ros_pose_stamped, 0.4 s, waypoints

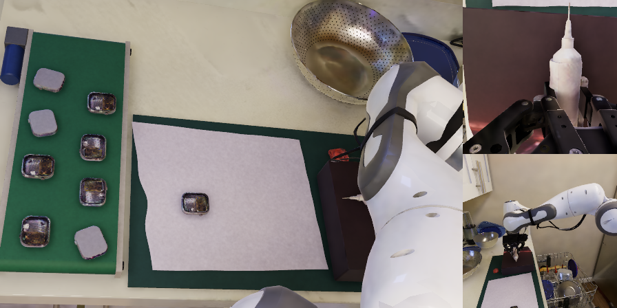R 509 -540 101, 1 1 -100, 100 -3 1, 27. Camera 145 -9 859, 49 -30 -82, -16 -96 25
pose: {position: {x: 0.5093, y: -0.5399, z: 0.1012}, orientation: {x: -0.719, y: -0.695, z: -0.005, w: 0.000}}
gripper: {position: 0.0272}

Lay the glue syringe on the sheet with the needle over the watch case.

pose: {position: {x: 0.5395, y: -0.3618, z: 0.0950}, orientation: {x: -0.735, y: -0.678, z: -0.002, w: 0.002}}
gripper: {position: 0.0000}
